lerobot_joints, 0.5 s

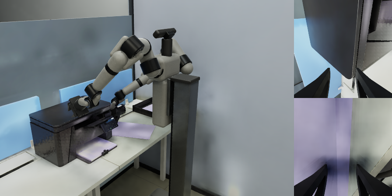R joints -41 8 -75 -64 -27 28 -58, 481 -1 14, 0 -1 -100, 91 40 0, 41. L joints -64 116 -95 -115 -13 -8 8, 318 456 307, 77 2 -64, -64 -2 -77, 36. Torso joints 705. Base. Camera -740 1183 836, 57 -75 -34, -79 -61 0
{"right_j1.pos": -40.5, "right_j2.pos": 8.1, "right_j3.pos": -75.0, "right_j4.pos": -64.2, "right_j5.pos": -27.5, "right_j6.pos": 28.0, "right_j7.pos": -57.9, "right_grip.pos": 45, "left_j1.pos": -63.7, "left_j2.pos": 116.0, "left_j3.pos": -95.5, "left_j4.pos": -114.8, "left_j5.pos": -12.7, "left_j6.pos": -8.4, "left_j7.pos": 8.0, "left_grip.pos": 40, "t1.pos": 704.8, "forward.pos": 0.0, "left.pos": 0.0, "turn_left.pos": 0.0}

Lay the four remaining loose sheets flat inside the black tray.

{"right_j1.pos": -40.2, "right_j2.pos": 8.0, "right_j3.pos": -74.8, "right_j4.pos": -63.8, "right_j5.pos": -27.4, "right_j6.pos": 27.4, "right_j7.pos": -58.0, "right_grip.pos": 32, "left_j1.pos": -63.7, "left_j2.pos": 116.0, "left_j3.pos": -95.5, "left_j4.pos": -114.8, "left_j5.pos": -12.7, "left_j6.pos": -8.4, "left_j7.pos": 8.0, "left_grip.pos": 42, "t1.pos": 704.8, "forward.pos": 0.0, "left.pos": 0.0, "turn_left.pos": 0.0}
